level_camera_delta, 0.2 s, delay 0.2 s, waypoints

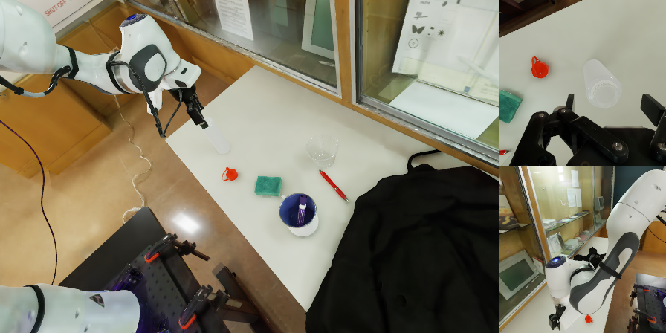R -351 527 615, -1 100 2, -29 -2 96, 88. Camera 703, -27 78 56, 94 33 0

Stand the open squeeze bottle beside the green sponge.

R499504500498502499500
